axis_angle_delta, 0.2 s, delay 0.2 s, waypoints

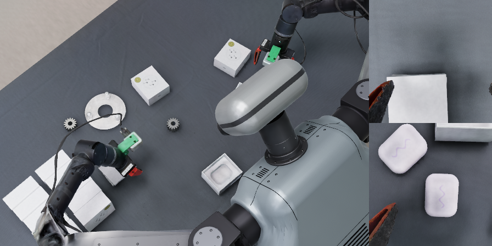R 348 -369 69, -12 32 -94, 94 35 0, 91. L 405 195 61, -5 -40 -91, -100 0 5, 91. Camera -81 399 1390, 32 -28 -90, -66 -75 0

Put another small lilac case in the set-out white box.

right position: 0.0 -0.1 0.0; rotation: 0.16 -0.06 -0.99 0.1; gripper: 9.2
left position: 2.6 3.8 0.4; rotation: -0.25 -0.55 0.80 3.7; gripper: 9.2
